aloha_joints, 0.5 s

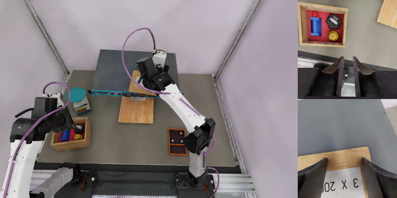R joints 39 110 121 -47 44 33, 453 -82 331, 88 -18 -44, -24 -97 -9, 70. L joints -5 53 76 -76 -4 -22, 184 295 272, 59 2 -81, 27 -95 17, 19. Camera -140 -46 964, 57 -1 -82, 2 -100 3
[-0.081, 0.925, 1.318, -1.330, -0.072, -0.378, 0.22, 0.674, 1.915, 2.103, -0.821, 0.770, 0.569, 0.79]

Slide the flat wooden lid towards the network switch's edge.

[-0.081, 0.925, 1.318, -1.330, -0.072, -0.378, 0.21, 0.681, 1.907, 2.097, -0.838, 0.777, 0.576, 0.80]
